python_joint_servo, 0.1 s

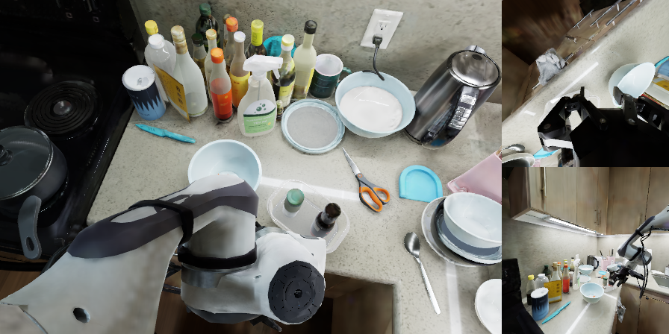R joints 5 5 -6 -142 55 152 -42, 518 22 114, 25 37 -90, 6 92 39, 59. Camera 364 -84 805, 35 29 -89, 65 -76 1
arm.servo_j([0.083, 0.079, -0.112, -2.476, 0.956, 2.649, -0.726])
arm.gripper.move(0.059)

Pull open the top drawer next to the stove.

arm.servo_j([-0.019, 0.161, -0.131, -2.478, 1.171, 2.439, -1.005])
arm.gripper.move(0.052)
